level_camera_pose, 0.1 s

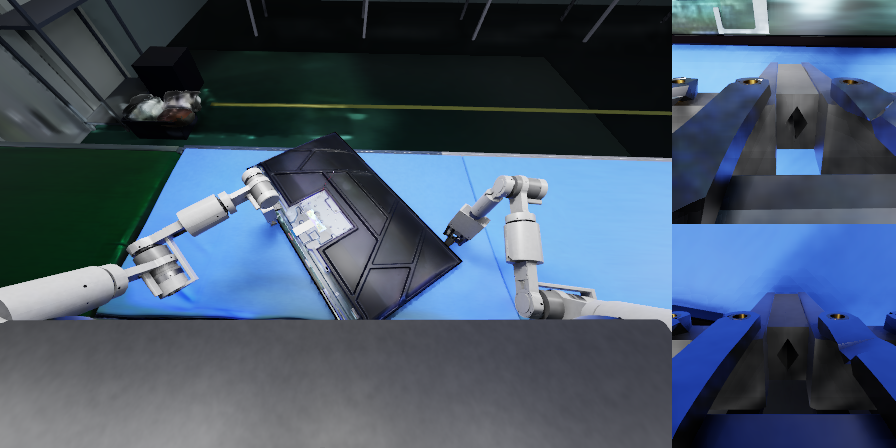R 449 821 404, 0 100 0, 69 0 -73, 0. L -268 819 498, -10 98 17, 53 20 -83, 0. Base. Camera 841, 0 86 51, 100 0 0
R612705351500600500569500427000 L433705375490598517553520417000 B500500500

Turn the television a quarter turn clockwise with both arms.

R613706351500600500569500427000 L434705375489598517553520417000
